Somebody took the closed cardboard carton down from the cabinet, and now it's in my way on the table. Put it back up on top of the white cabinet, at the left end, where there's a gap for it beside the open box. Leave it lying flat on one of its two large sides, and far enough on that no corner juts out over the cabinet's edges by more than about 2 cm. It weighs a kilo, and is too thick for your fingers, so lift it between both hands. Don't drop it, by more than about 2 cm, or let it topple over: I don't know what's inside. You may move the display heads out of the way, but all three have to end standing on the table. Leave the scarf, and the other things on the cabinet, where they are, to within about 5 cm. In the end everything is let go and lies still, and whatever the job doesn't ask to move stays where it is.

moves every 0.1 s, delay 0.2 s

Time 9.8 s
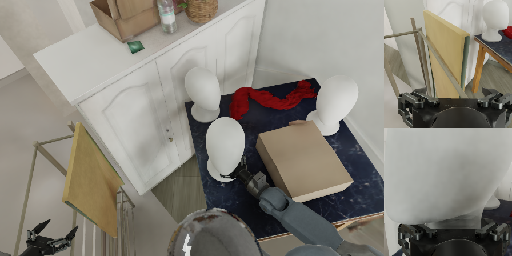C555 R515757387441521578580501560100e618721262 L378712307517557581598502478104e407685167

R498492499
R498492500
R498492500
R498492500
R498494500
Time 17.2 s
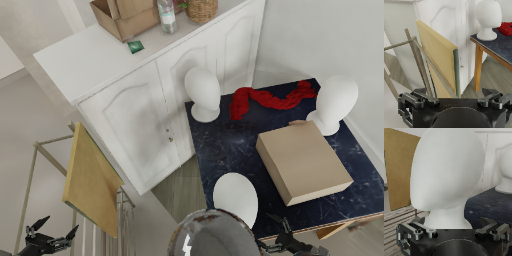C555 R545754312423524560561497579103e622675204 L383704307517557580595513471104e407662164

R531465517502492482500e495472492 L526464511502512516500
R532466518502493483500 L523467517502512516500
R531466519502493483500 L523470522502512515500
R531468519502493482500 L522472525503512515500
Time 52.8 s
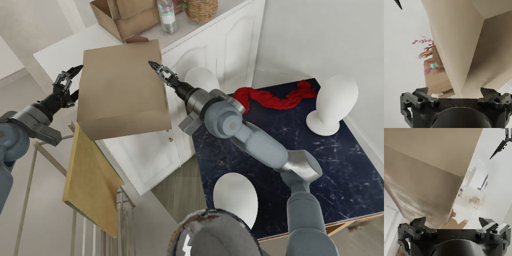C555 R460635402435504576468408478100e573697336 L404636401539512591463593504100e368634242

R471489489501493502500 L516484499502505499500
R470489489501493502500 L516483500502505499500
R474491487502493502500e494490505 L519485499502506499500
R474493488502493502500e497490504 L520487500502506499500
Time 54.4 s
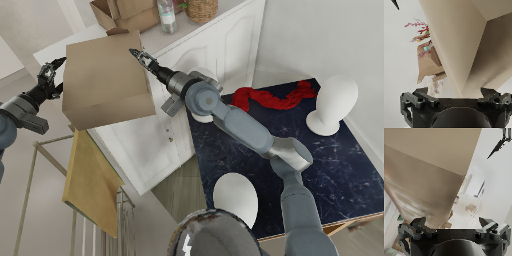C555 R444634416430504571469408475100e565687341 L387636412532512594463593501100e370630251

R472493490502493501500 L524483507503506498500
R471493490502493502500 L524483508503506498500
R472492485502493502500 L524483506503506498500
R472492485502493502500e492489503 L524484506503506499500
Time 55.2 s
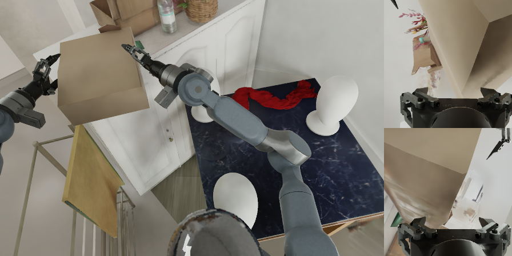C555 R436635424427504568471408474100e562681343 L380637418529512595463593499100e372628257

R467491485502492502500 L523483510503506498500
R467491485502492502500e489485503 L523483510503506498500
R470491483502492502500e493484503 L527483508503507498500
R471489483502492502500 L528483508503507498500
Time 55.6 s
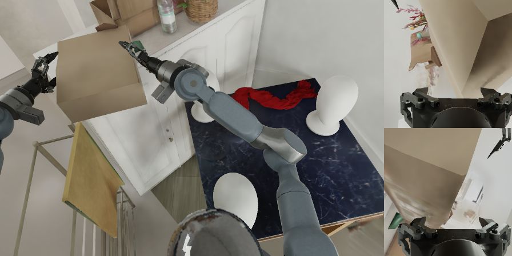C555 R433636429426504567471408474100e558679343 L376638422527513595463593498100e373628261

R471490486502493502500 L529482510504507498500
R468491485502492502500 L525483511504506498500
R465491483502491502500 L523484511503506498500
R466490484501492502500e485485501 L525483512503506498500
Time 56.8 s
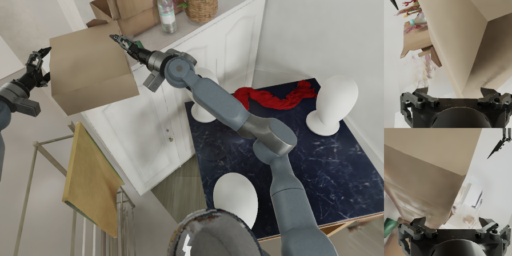C555 R422637441423504563472408472100e549667345 L366640431522513597463593496100e377628272

R465489477501492502500 L528483512504506498500
R465490475501492502500 L529484511503506498500
R466491475501491503500 L530485512503507497500
R466492475501491503500 L531487511503507497500
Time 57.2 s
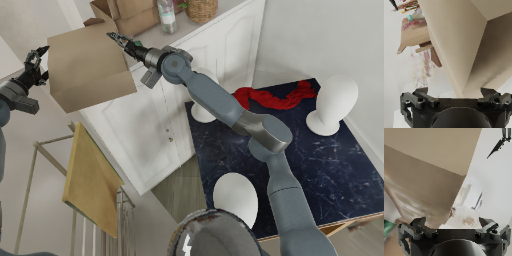C555 R419637445422504563472408472100e545663345 L363640434522512597463593496100e378629276

R467491473502492503500e488489498 L532486510503507498500
R468490471502492502500e491489498 L534486509504507498500
R470491471502492502500 L536487509504507497500
R470492471501492503500 L537491509503507497500
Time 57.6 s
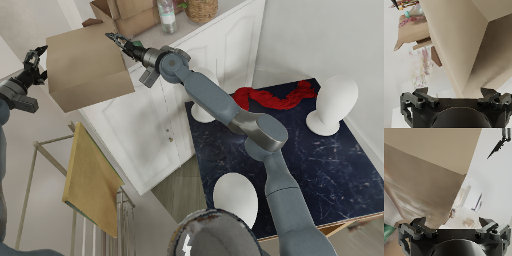C555 R416639447421504562473408472100e542661344 L361641436520513597463593496100e379630279

R469494470501492503500 L536491509503507498500
R470494469501492502500 L536488508503508498500
R470494468501491502500e494494499 L537488507503508498500
R470494467501491502500e495494499 L536488507503507498500
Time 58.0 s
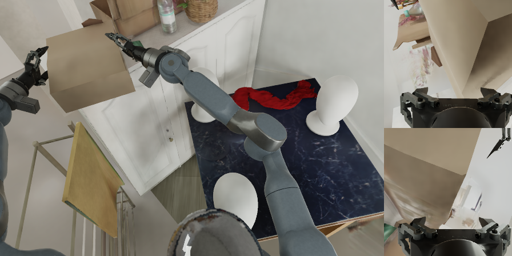C555 R416640448421504562473408471100e541660344 L361643436520512597464593496100e379631279

R471492467502492502500 L538489507503508497500
R472490467502492503500 L538491507503508497500
R472488467502492504500 L538491506502508497500
R471490466501492503500 L537490506502508497500
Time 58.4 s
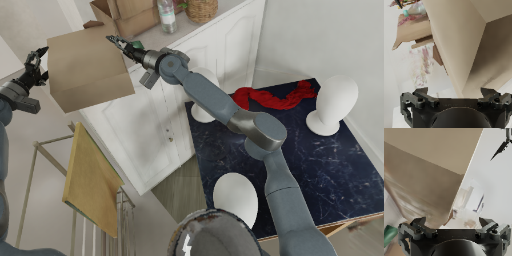C555 R416643448421505561472408472100e541660344 L360644437520512597463593496100e379631279

R470491466501491503500 L537492506502508498500e500502503
R470492466501491502500 L537493506502508498500e500502502
R470493466501491502500e495493499 L536494506501507497500
R470494466501492502500e496493499 L536496506501507497500
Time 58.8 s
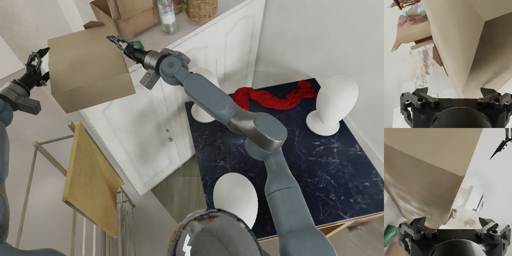C555 R416643449421505562472408472100e542660344 L361644437521512597463593497100e379632280

R471494466501492502500 L537498506501508498500
R471495466501492502500 L538499506501508498500
R471494466501492502500 L537499506500508498500
R471494467501492502500 L537499506500508498500
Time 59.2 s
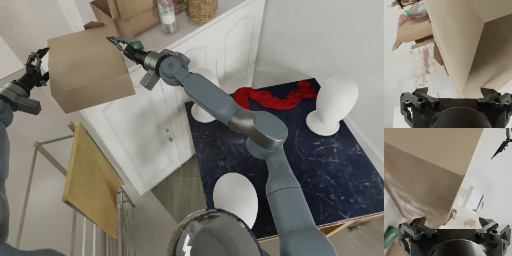C555 R416644448421505562472408472100e542658344 L360644437520511597464593497100e379633279

R471494467500491502500 L537499506500508498500
R471494467500491502500 L537499506500507498500
R471494467501491502500 L537499506500507498500
R471494467501492502500 L537499505500508498500
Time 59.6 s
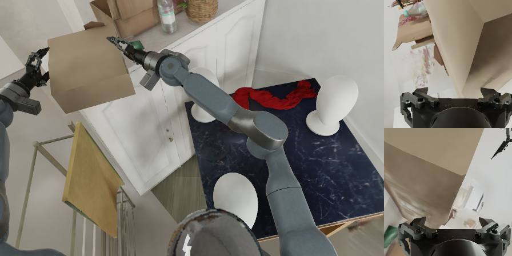C555 R416644448421505562472408472100e542658344 L360644437520511597464593497100e378633279

R471494467500492502500 L537499505500508498500
R471494467500492502500 L537499505500508498500
R475495471500493502514 L532500504500507498514
R479496475500494502500 L527501503500506498500
R483497480500495501500 L522502502500505498500
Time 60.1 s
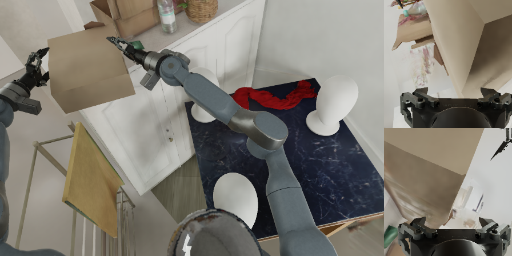C555 R416644448421505561472408471101e542658344 L360644437520511597464593497100e378633279

R487499484500496501500 L516504501499504499500
R488499485500496501500 L515504501499503499500
R492500490500497501500 L510504501
R496500494500498501500 L505504500499501500500
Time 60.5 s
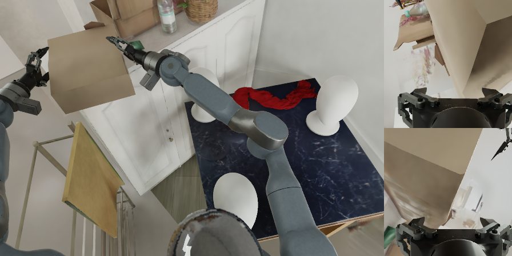C555 R415644448421504561473408471104e543658344 L361644437521510597464593498104e378633279

R500500498500499500500 L500504499
R504501502499501500500e504495500 L496503498499499500500
R503501502 L496503499
R510492501 L494495494500499501500
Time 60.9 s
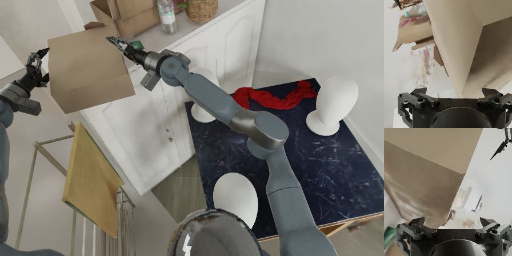C555 R416644448421504561473408472104e543658344 L361645436521511597464593497104e378633279

R518485499 L491487488500499503500
R525477493 L497479476499498508500
R524473484 L509476469499497512500
R522469477 L521471464499498514500
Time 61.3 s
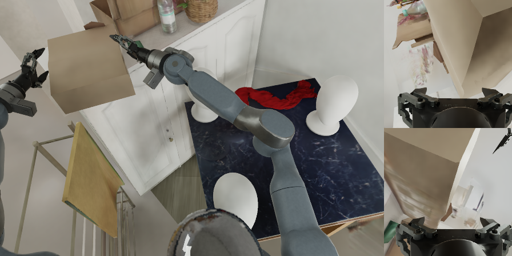C555 R421641447422505562472408473104e548656345 L357642433518513598460592495104e377631274

R522469474 L526474462498498516500
R524468474 L525472461498497516500
R524469474 L526473461498498516500
R524468474 L526472461498498516500
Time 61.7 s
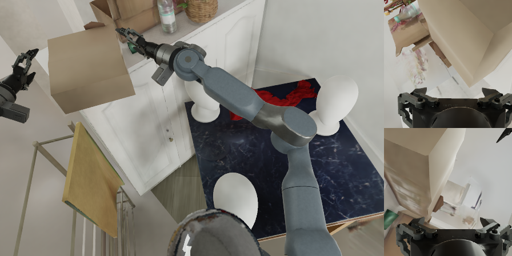C555 R430631440422505562472408473104e561653344 L361631418508518598441580491104e373625256

R524469474 L524472461499497516500
R524468475 L524472461499497517500
R525468475 L524473461498497517500
R523470477 L523474464498498515500
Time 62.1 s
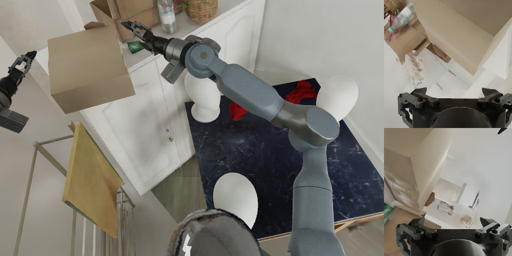C555 R440619430422505562472408473104e572650342 L367620401498520598424563485104e372625240

R522473479 L521476467499498514500
R517479483 L515482473499498511500
R514482486e510501497 L514487479499499508500
R507490492e505503499 L506494489499499504500
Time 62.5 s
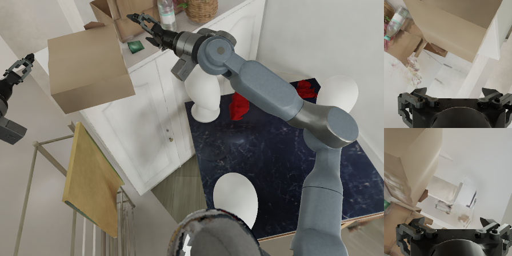C555 R449609421421505562472408472104e580646339 L374609387489521597413545480104e372625230

R503496497 L503499497
R501501500
hold
R501501500
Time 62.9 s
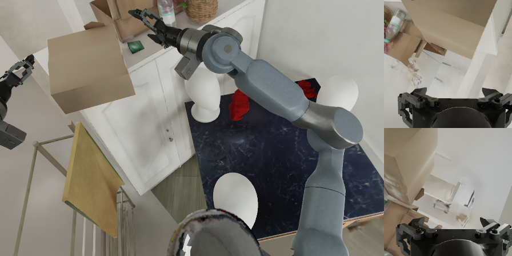C555 R451605418421504562473408472104e582646339 L376607382486520597411540479104e373626227

R501501501
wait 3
L501505503500499502500e500500502
L502518510498497506500e501496507
L507535519496494510500e503489515
L515549524495492514500e504485524
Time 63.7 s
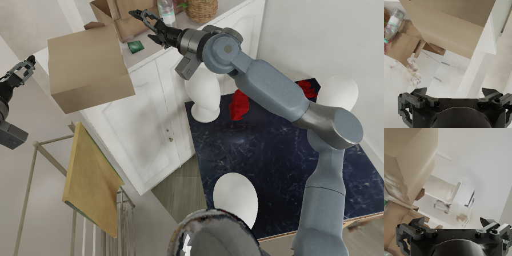C555 R451605418421505561473408472104e582646339 L376608383484520597410538477104e373625228

L527559525494493516500e505484531
L539565524495496517500e506485537
L549567520497499516500e506488541
L557569513498502513500e506492543
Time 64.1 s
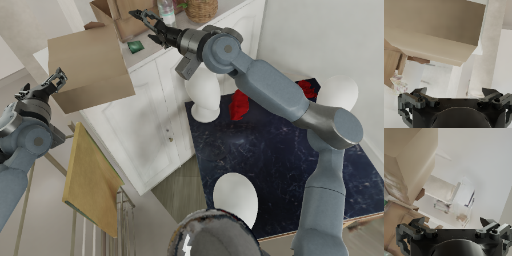C555 R451605418421505561473408472104e582646339 L381627392468520593408517465104e375619238

L560565506499505509500e506496541
L556557500499506505500e505500536
L546544496500506503500e504502528
L531527496500504501500e503502518
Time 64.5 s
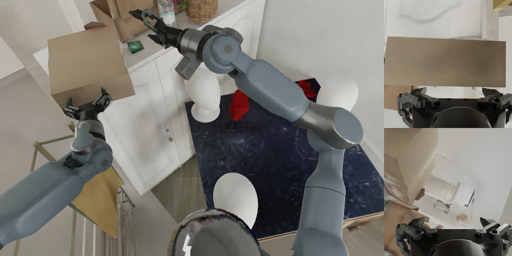C555 R451605418421505562473408472104e582646339 L402652396467514593406501466104e378616254

L512511498e501501507
L504500501
L501498501
L501498501
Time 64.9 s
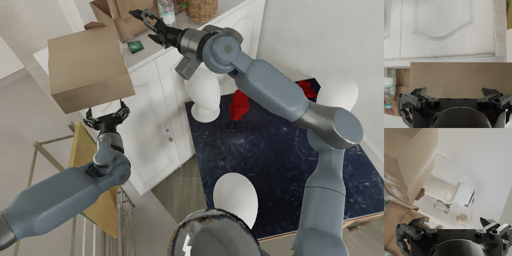C555 R451605418421505562473408472104e582646339 L412662395470514594405499470104e380616261

L500498501
L500498501
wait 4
L499500504
L497501509
L495502512
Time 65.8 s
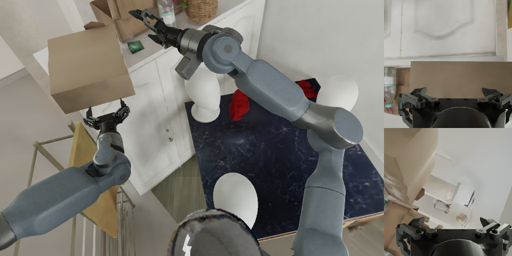C555 R451605418421505562473408472104e582646339 L412662395471514595404500470104e380616261

L495502513
L496501511
L496501512
L495502513
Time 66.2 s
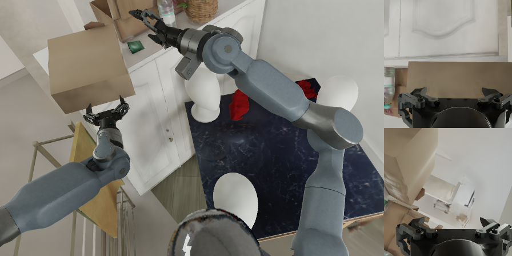C555 R451605418421505561473408472104e582646339 L411662400471514595404500471104e380617264

L495502513
L495502513
L495502513
L494502512
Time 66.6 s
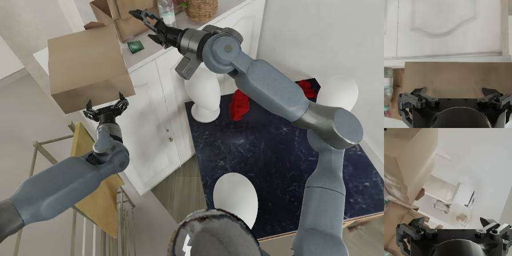C555 R451605418421505561473408472104e582646339 L409663405471514595404500471104e381617267

L495500513
L496500514
L496500514500499501500
L499501513500496501500
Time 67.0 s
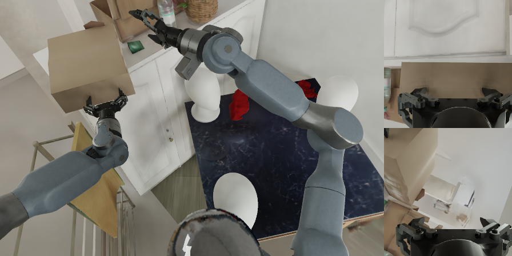C555 R451605418421505561473408472104e582646339 L408663410471514595404500471104e383617271

L502501513500494500500
L504500513500494500500
L503500513500494500500
L503500514500493500500
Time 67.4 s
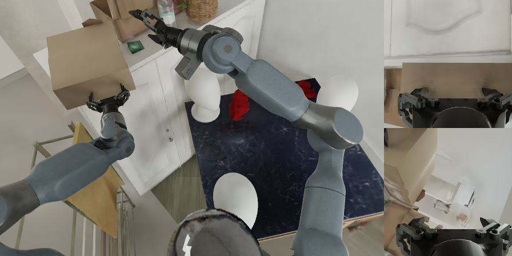C555 R451605418421505561473408472104e582646339 L409664415466513593406499465104e388616278

L503499513500493500500
L502499513500494500500
L502499514500494500500
L501500513500493500500
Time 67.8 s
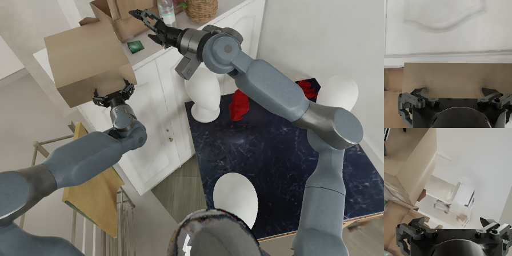C555 R451605418421505561473408472104e582646339 L411664420458514589410500457104e395615287

L501500513500493500500
L501500514500493500500e515507521
L501499514500493500500e515508520
L500500514500493500500
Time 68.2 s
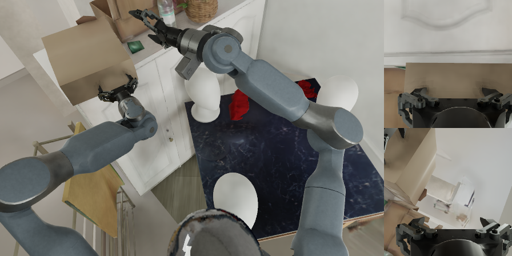C555 R451605418421505561473408472104e582646339 L412663425450514585414500449104e402615295

L499499514500493500500
L498500513500494500500
L494499512500496500500
L490500512
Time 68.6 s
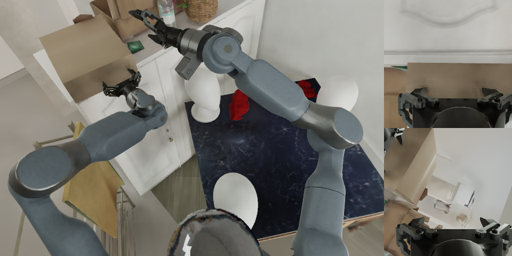C555 R451605418421505561473408472104e582646339 L413663431442514580419500442104e409618302

L489500511500497500500
L488500510
L488500510
L487500509
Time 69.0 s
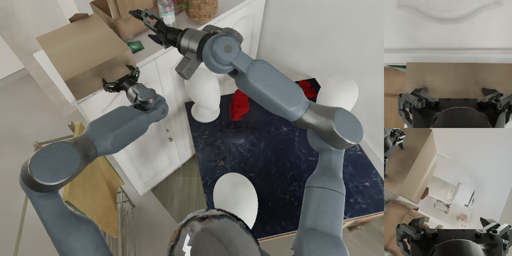C555 R451605418421505561473408472104e582646339 L411663436440514579421500439104e412620306

L487500508
L487501509
L487501508
L486501508
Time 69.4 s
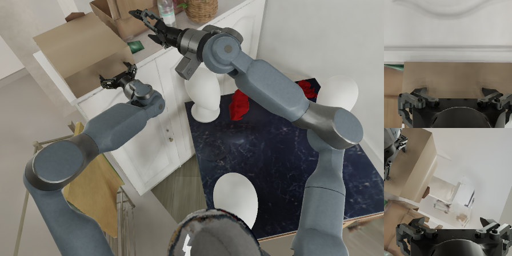C555 R451605418421505561473408472104e582646339 L408663440440514578421500439104e412622307

L486501509
L488501508
L491501506
L498497498
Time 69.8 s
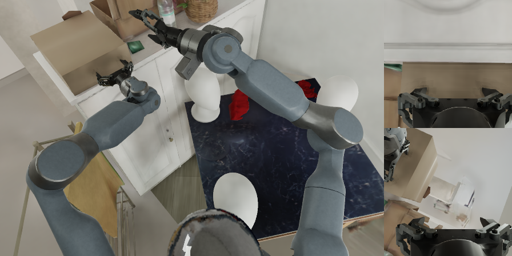C555 R451605418421505561473408472104e582646339 L403663444439514578421500439104e412624308

L504494492
L511488485
L516485482e495490490
L521481478e495486488
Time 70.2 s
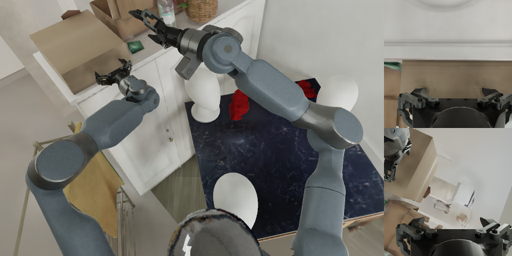C555 R451605418421505561473408472104e582646339 L403661443439514578422500438104e412623307

L523480475
L522481477
L519483480
L514489485
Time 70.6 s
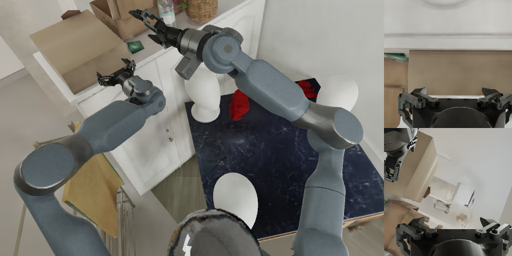C555 R451605418421505561473408472104e582646339 L410654434438514578422500438104e411617303

L510491489
L504496494e506490495
L501499497e505492497
hold
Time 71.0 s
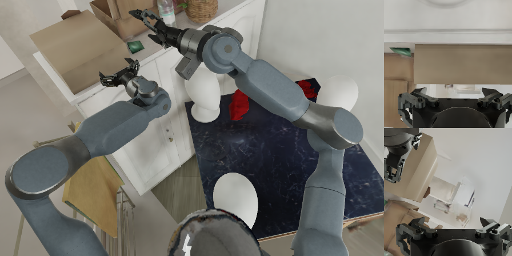C555 R451605418421505561473408472104e582646339 L415649428439514578421500438104e411613300

hold
hold
hold
hold
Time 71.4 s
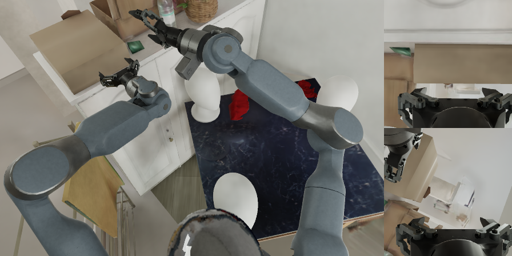C555 R451605418421504561473408472104e582646339 L415649428439514578421500438104e412611299

hold
hold
hold
hold
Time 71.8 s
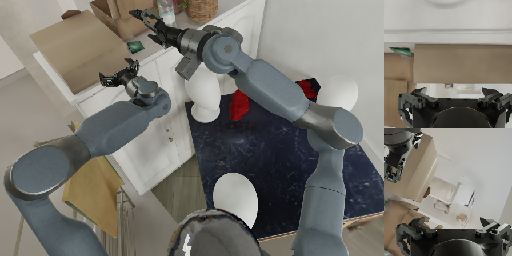C555 R451605418421504561473408472104e582646339 L415649428439514578421500438104e412611299

hold
hold
hold
hold
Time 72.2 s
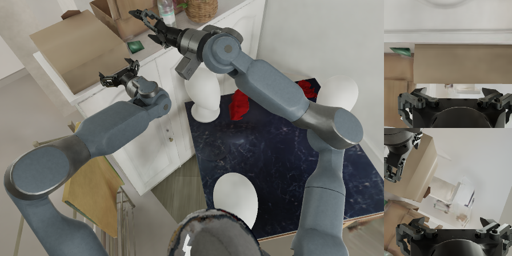C555 R451605418421504561473408472104e582646339 L415649428439514578421500438104e412611299

hold
hold
hold
hold
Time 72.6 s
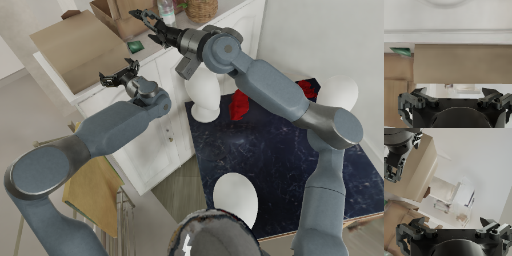C555 R451605418421504561473408472104e582646339 L415649428439514578421500438104e412611299

done
